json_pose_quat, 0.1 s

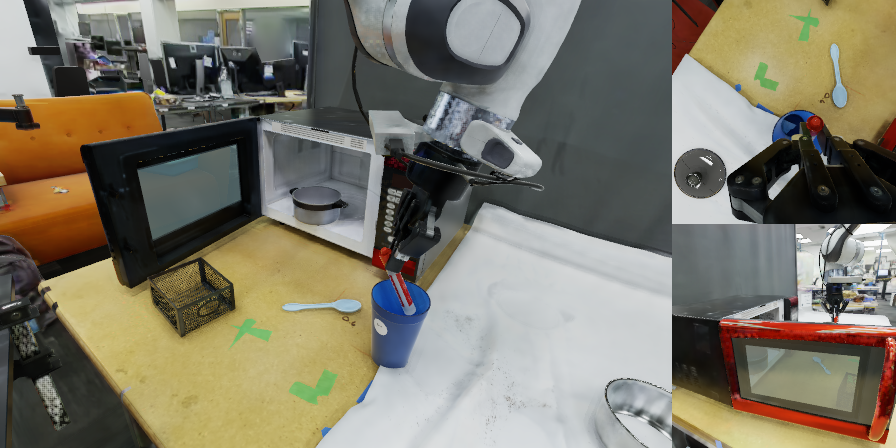R 613 -124 180, -17 20 -96, 69 72 3, 16. Camera 283 -358 423, 61 66 -44, 76 -65 7
{"arm": {"position": [0.613, -0.124, 0.180], "rotation": [0.120, -0.365, -0.921, -0.064], "gripper": 0.016}}

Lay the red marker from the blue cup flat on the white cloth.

{"arm": {"position": [0.593, -0.118, 0.242], "rotation": [0.130, -0.372, -0.917, -0.054], "gripper": 0.000}}
